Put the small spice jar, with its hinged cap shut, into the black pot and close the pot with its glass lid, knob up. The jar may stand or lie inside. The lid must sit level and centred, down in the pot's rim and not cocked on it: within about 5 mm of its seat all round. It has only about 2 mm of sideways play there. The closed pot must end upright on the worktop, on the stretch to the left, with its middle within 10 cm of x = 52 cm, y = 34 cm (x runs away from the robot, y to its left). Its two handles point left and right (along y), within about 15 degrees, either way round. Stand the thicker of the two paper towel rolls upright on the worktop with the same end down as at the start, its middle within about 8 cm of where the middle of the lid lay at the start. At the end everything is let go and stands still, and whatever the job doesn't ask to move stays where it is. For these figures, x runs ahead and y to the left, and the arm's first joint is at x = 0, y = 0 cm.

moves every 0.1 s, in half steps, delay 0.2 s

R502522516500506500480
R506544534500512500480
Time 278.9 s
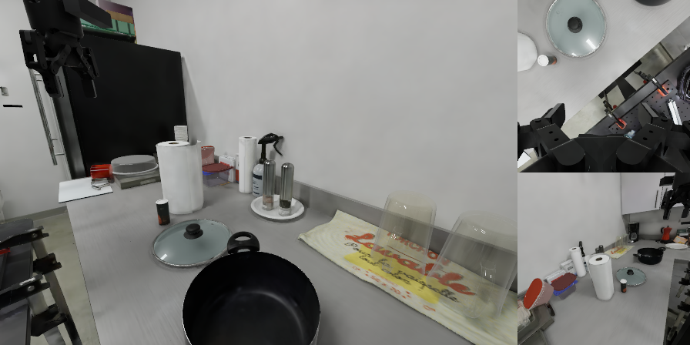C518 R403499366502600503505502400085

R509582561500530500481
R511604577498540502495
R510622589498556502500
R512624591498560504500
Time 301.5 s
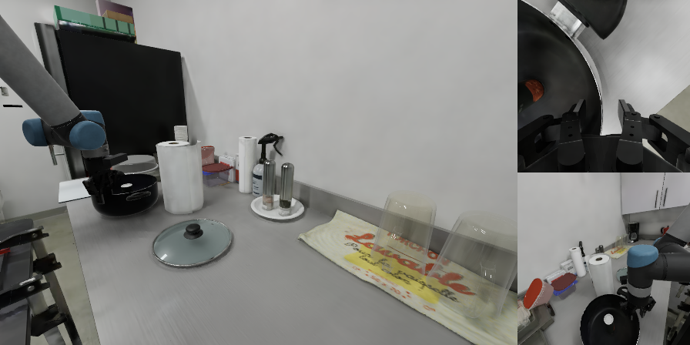C518 R359583427500600500498500400050

R582444476
R618468462
R632480457
R641494452
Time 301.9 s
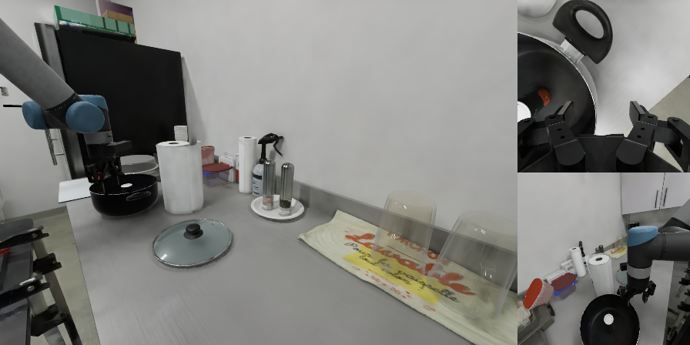C518 R371572423500600500498500400065

R641496452
R639498450
R639498452
R639500452
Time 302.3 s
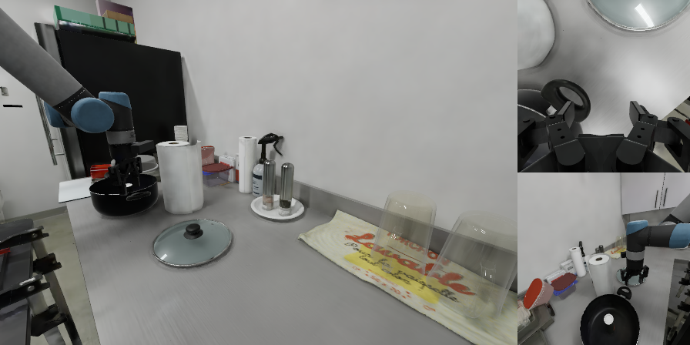C518 R397572415500600500498500400065

R639500452
R639504452
R639506452
R632522455
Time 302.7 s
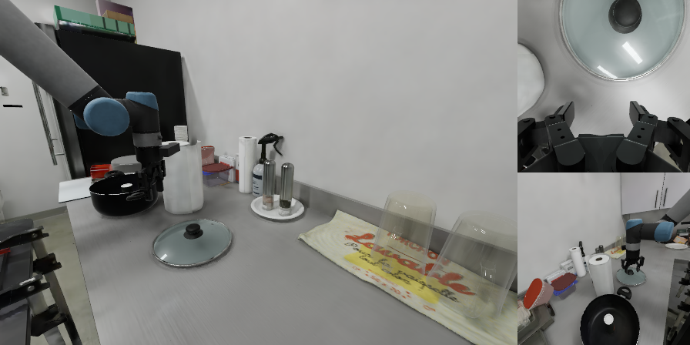C518 R422572406500600500498500400065

R624536456
R585552470
R552556480
R519538494
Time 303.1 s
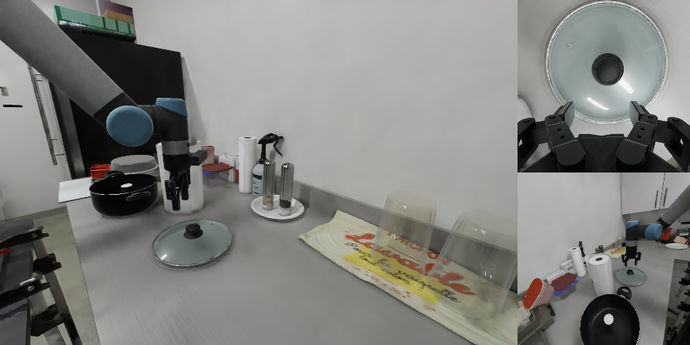C518 R444577398500600500498500400065

R511516495
R504500500
hold
hold
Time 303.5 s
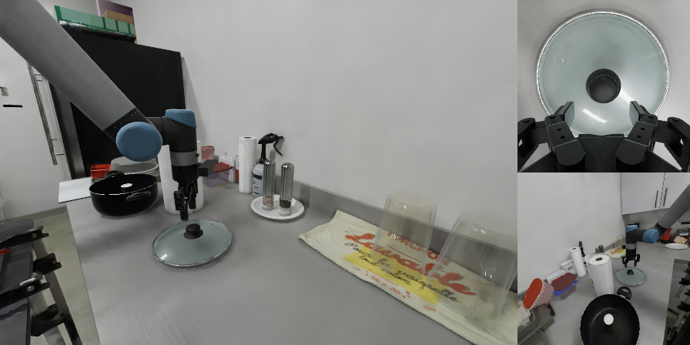C518 R446582398500600500498500400065

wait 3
R508520499
R512538499
R514554498
R512554499
R508552499
R504546500
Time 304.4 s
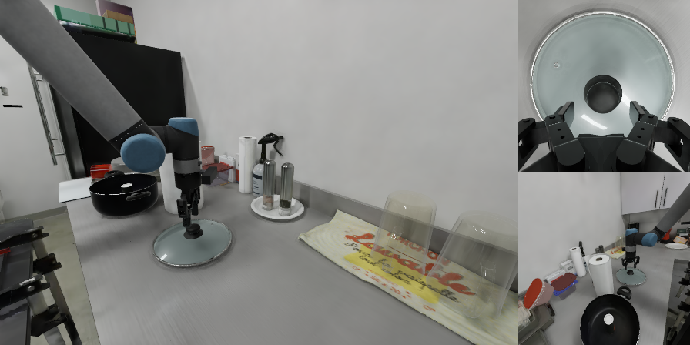C518 R448590398500600500498500400065

R500526500
R500510500
hold
hold
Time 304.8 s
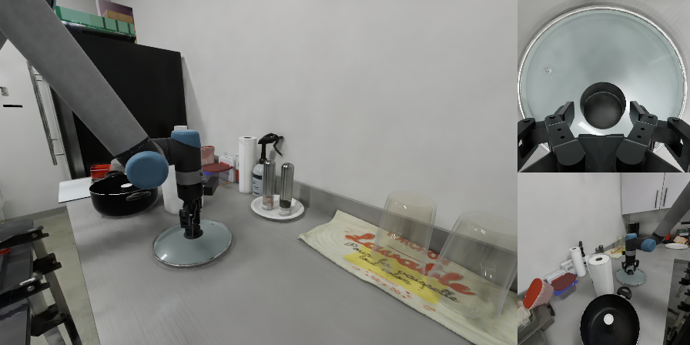C518 R448596398500600500498500400065

R500500500500500500460
R500500500500500500460
R500500500500500500460
R500500500500500500460
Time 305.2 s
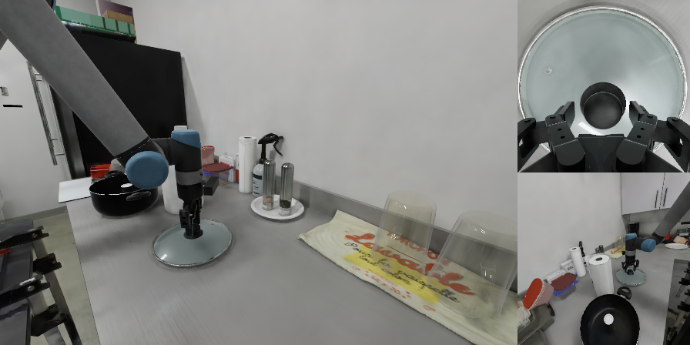C518 R448596398500600501498501400049

R500500498498500500460
R500500498498500500460
R498476500500500500460
R498450502
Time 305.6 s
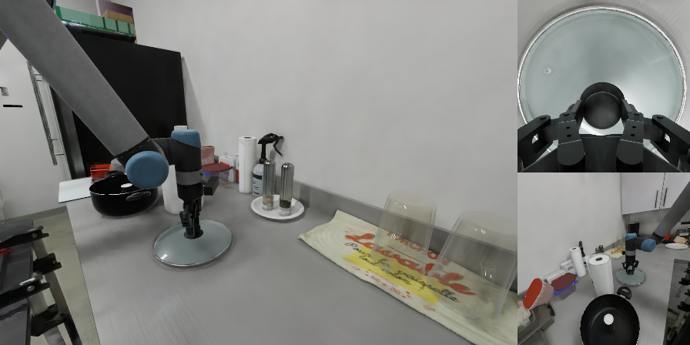C518 R448596397500600500498500400043

R490408503
R482382502
R455370507
R433374512
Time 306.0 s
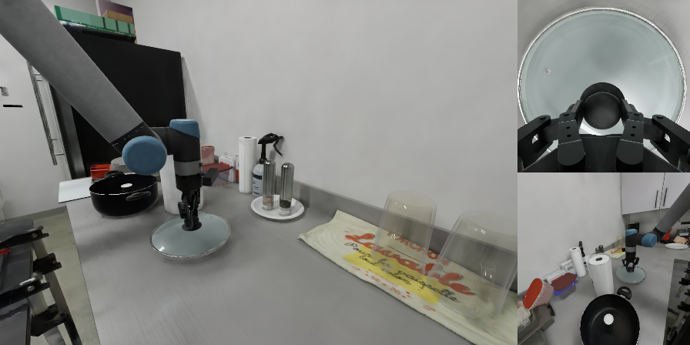C518 R447583398499600500498500400043

R401400515
R383420517
R365454520
R360470522
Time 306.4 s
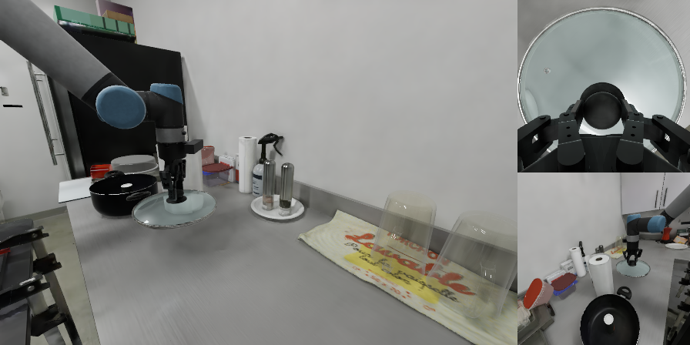C518 R431564400499600500498500400043

R356488527
R357492531
R362496542
R365496550
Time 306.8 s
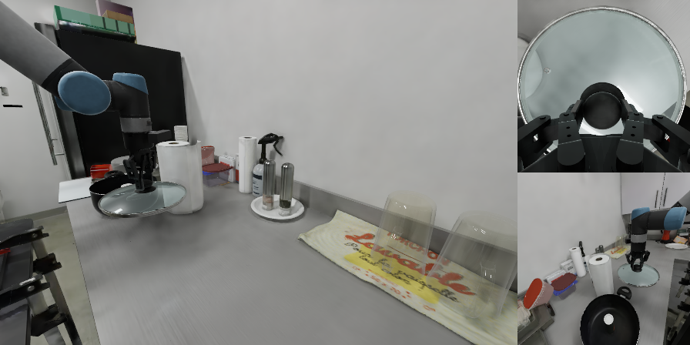C518 R405561404499600500498500400043

R373498567
R378498576
R392496595
R401496606
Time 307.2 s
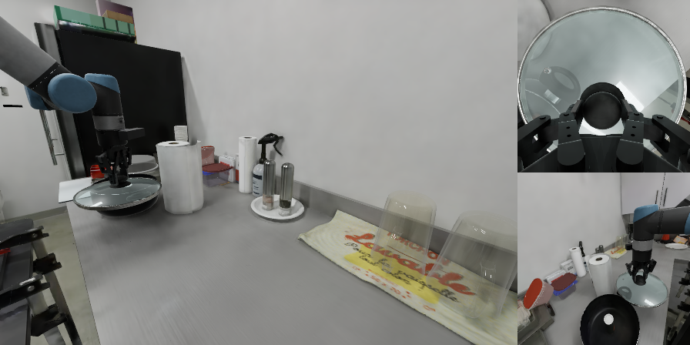C518 R381561415499600500498500400043

R419498622
R430498629
R451498630
R462498627
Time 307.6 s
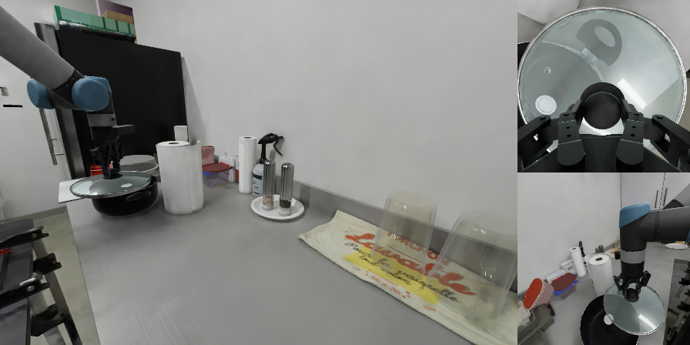C518 R366561436500600500498500400043

R477504601
R485508576
R492506537
R496500517
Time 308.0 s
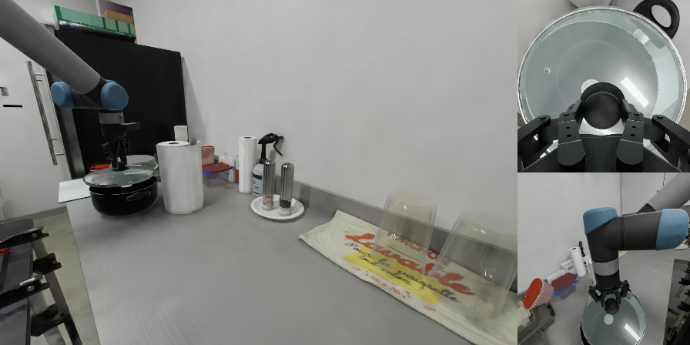C518 R361561455500600500498500400043

hold
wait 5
R500506502500500496490
R502512502499500492490
R502522502499500490490
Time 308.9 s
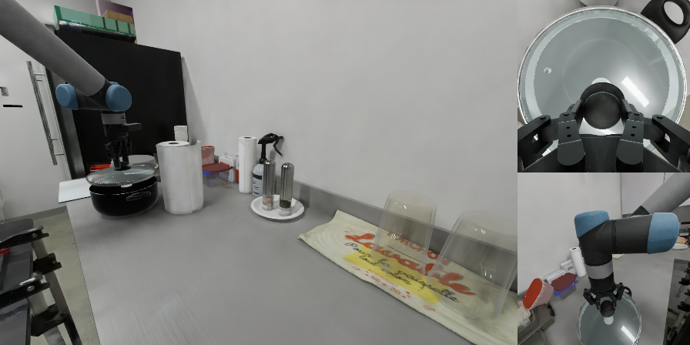C518 R360562457500600500498500400043

R502526500499500492490
R500528500
R500526498
R500522498
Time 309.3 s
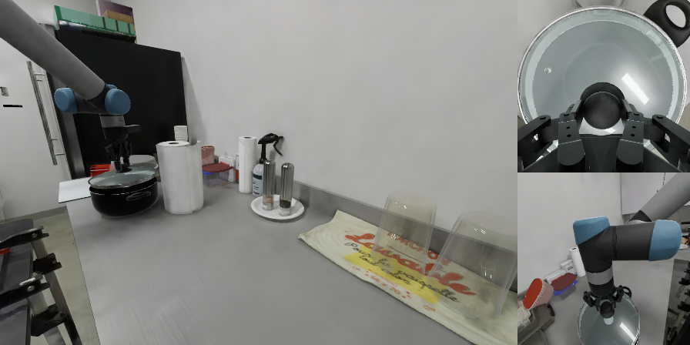C518 R361565458506600500498500400043

R500520496
R496514496
R492512497
R490510497
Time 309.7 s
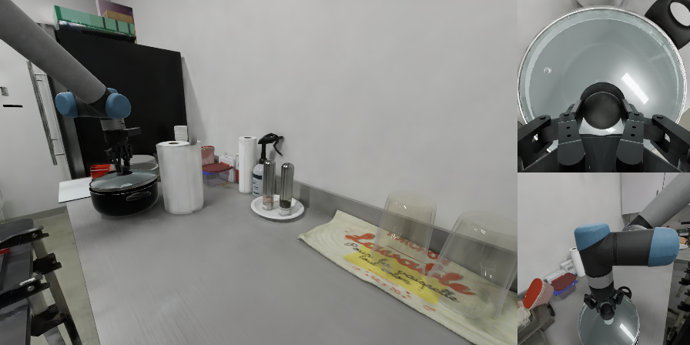C518 R360567458506600500498500400043

R492510497
R496512496500500504490
R500514496499500508490
R504516496499500510490
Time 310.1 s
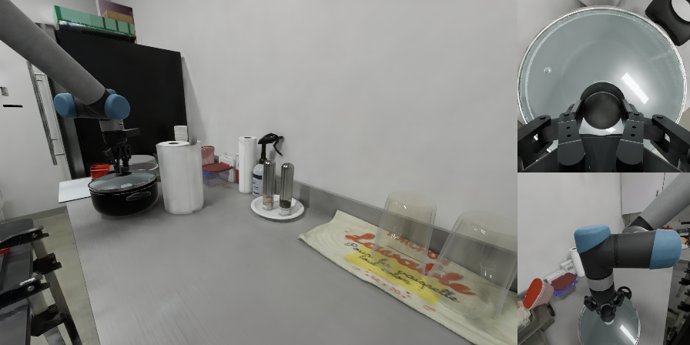C518 R359568458505600500498500400043

R506516497499500508490
R506514497
R504510498
R502508496
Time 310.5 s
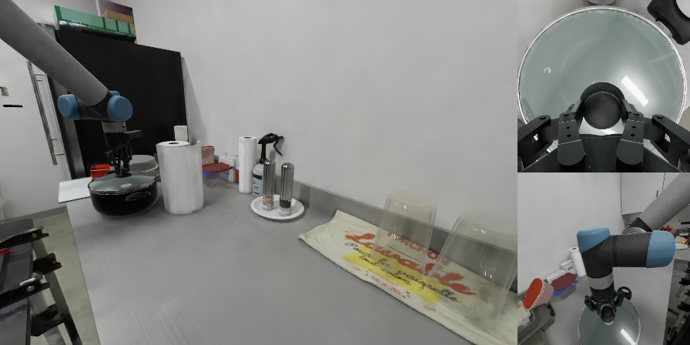C518 R360570458501600500498500400043

R502506496
R502506498
R502506498
R502504498
hold
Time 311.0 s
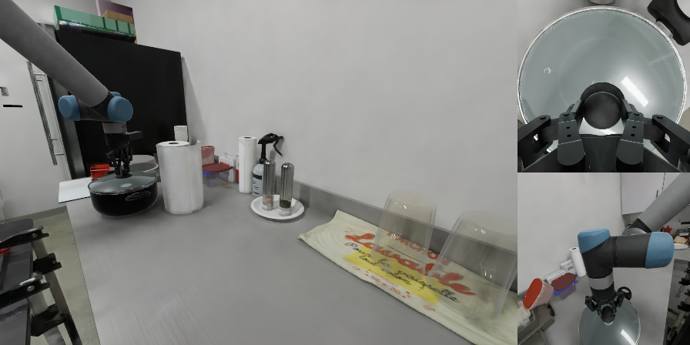C518 R360570458500600500498500400043

hold
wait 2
R500500500500500502514
R500500500500500502514
R500500500500500500514
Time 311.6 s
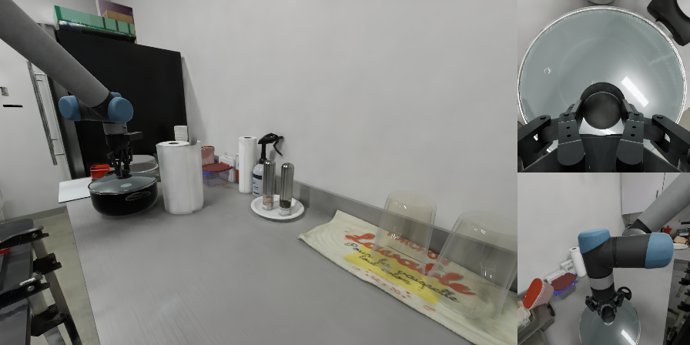C518 R360570458500600500498500400043

R500500500500500500510
R500478500
R500454500
R510412501
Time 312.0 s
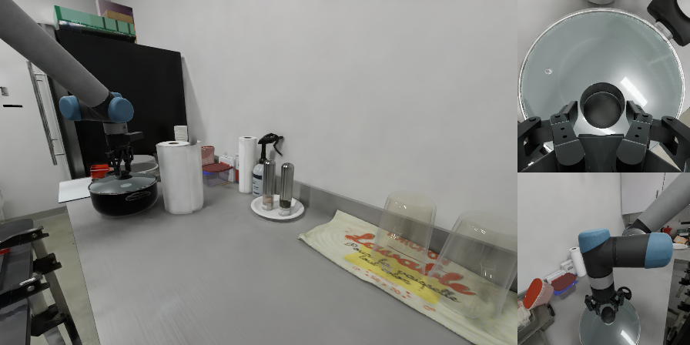C518 R360570458499600500498500400057

R523388503
R551376508500498498500
R572382510
R598398513500496500500
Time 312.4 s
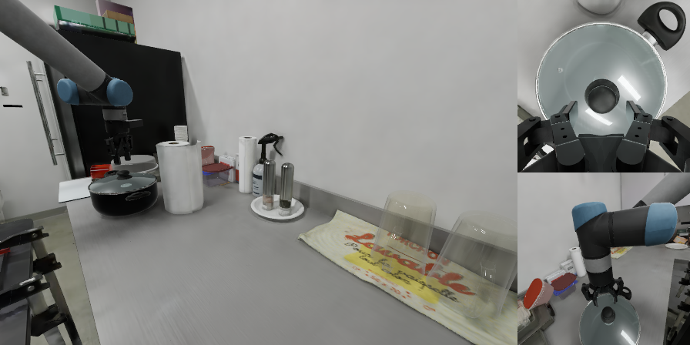C518 R363552458499600500498500400057

R608410514502496500500
R623430516
R627442516502496500500
R629454515
